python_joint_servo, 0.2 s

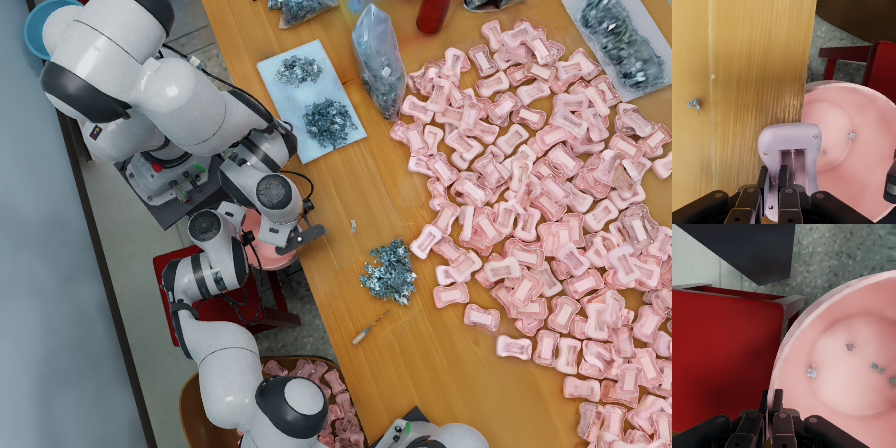R joints -52 -68 138 -83 55 129 -8, -51 214 -84, 0 0 -100, 97 -26 0, 6. L joints -76 2 6 -167 10 168 22, 109 160 18, 2 1 -100, -98 21 -2, 12. Camera 42 -102 1343, 11 14 -98, 77 -63 0
right.servo_j([-0.916, -1.195, 2.408, -1.457, 0.953, 2.255, -0.142])
right.gripper.move(0.006)
left.servo_j([-1.323, 0.034, 0.104, -2.914, 0.167, 2.939, 0.392])
left.gripper.move(0.012)

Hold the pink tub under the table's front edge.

right.gripper.move(0.000)
left.servo_j([-1.322, 0.030, 0.104, -2.912, 0.166, 2.933, 0.395])
left.gripper.move(0.000)
